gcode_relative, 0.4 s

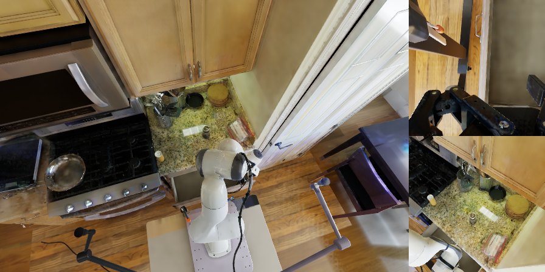R 276 -247 -8, -13 31 -94, 99 6 -11, 83. Camera 4 59 1400, 42 -11 -90, -25 -97 0

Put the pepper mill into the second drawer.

G91 G1 X5.9 Y1.6 Z21.5 A-0.1 B-0.4 C-0.1 S88.0
